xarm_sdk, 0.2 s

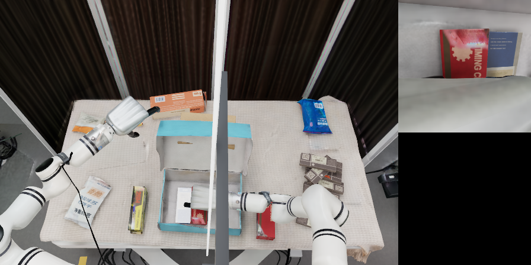R 336 40 21, -9 21 -97, 0 98 21, 54, tips -20 85 127, -34 129 144, -31 76 88, -43 78 70, -59 76 60. L 500 203 310, 27 -41 -87, 58 -65 49, 87, tips 2 72 139, 15 145 149, 19 75 87, 34 77 76, 49 78 63. Camera -33 17 1200, 49 2 -87, 3 -100 -1
right.set_servo_cartesian([335.8, 40.0, 20.8, 167.7, -5.2, -179.0])
right.set_gripper_position(432)
right.move_thumb(-19.6, 84.7, 127.1)
right.move_index(-34.0, 128.8, 144.5)
right.move_middle(-30.8, 75.9, 88.5)
right.move_ring(-42.9, 78.0, 69.9)
right.move_little(-58.9, 75.9, 60.5)
left.set_servo_cartesian([499.9, 203.4, 309.6, 150.9, 3.7, 39.8])
left.set_gripper_position(710)
left.move_thumb(2.1, 72.2, 138.8)
left.move_index(14.9, 144.6, 149.3)
left.move_middle(19.3, 75.4, 86.8)
left.move_ring(33.9, 76.7, 75.5)
left.move_little(49.0, 78.5, 62.9)

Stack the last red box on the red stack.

right.set_servo_cartesian([335.3, 39.6, 36.3, 167.8, -5.3, -178.9])
right.set_gripper_position(258)
right.move_index(-34.0, 129.0, 144.5)
right.move_middle(-30.7, 75.9, 88.4)
left.set_servo_cartesian([500.0, 203.5, 309.7, 150.9, 3.7, 39.7])
left.set_gripper_position(735)
left.move_index(15.0, 144.0, 149.4)
